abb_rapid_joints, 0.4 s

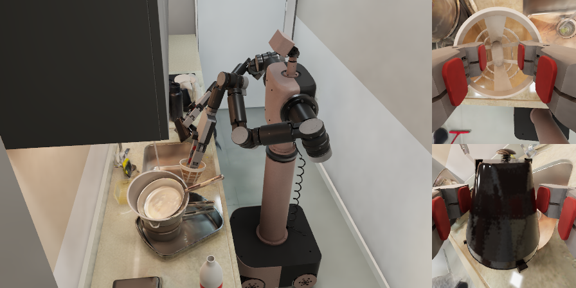R joints -99 31 -131 125 11 -3 -110, 509 -184 108, 60 74 -30, 39 -60 -70, 89. L joints -157 -112 142 -85 -27 135 -66, 475 230 161, 34 14 -93, -2 -99 -16, 60. Camera 510 1557 1190, -9 -82 -56, -99 11 0
T_ROB_R: MoveAbsJ [-98.6,30.6,-130.5,125.1,10.8,-2.6,-110.1], vmax, fine, tool0;
T_ROB_R: g_MoveTo 88.5;
T_ROB_L: MoveAbsJ [-157.1,-112.5,141.5,-85.3,-27.0,134.9,-65.9], vmax, fine, tool0;
T_ROB_L: g_MoveTo 59.9;

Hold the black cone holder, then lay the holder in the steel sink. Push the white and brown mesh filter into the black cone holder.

T_ROB_R: MoveAbsJ [-91.8,33.2,-136.2,124.5,16.3,-6.5,-104.2], vmax, fine, tool0;
T_ROB_R: g_MoveTo 38.1;
T_ROB_L: MoveAbsJ [-157.6,-113.1,140.1,-86.8,-28.0,133.9,-65.1], vmax, fine, tool0;
T_ROB_L: g_MoveTo 85.4;
